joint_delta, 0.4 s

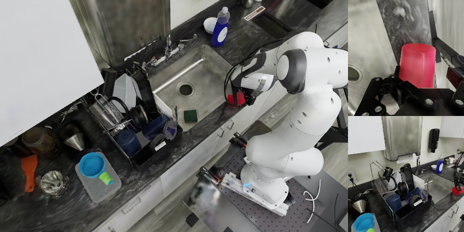R joints -58 14 14 -148 10 156 -126, 317 -274 195, 3 14 -99, -94 34 2, 88. Camera 69 466 1367, 32 -32 -89, -70 -71 0

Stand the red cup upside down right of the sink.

R364597556625646328302499
